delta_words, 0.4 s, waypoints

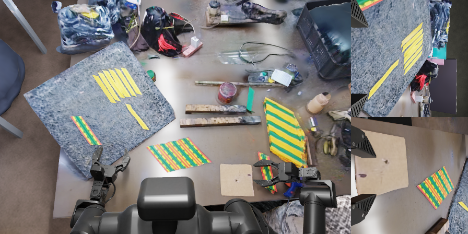R 382 1244 272, -76 64 13, 15 -2 99, 67. L -282 1163 383, 9 28 96, 100 0 -10, 108. Camera 1301, 0 91 42, 100 0 0

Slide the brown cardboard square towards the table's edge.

R right 4 down 15 near 9 tipnear 1 ccw 5 close 1
